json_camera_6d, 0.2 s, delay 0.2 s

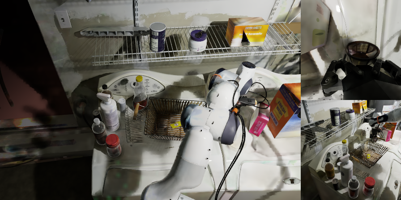R 480 53 1394, -1 66 75, -100 -8 6, 87. Camera 1102, 1 -66 -76
{"arm": {"position": [0.480, 0.053, 1.394], "rotation": [-0.099, 0.748, -0.657, -0.995, -0.078, 0.062], "gripper": 0.087}}

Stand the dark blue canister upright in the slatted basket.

{"arm": {"position": [0.478, 0.046, 1.387], "rotation": [-0.099, 0.748, -0.657, -0.995, -0.075, 0.065], "gripper": 0.088}}
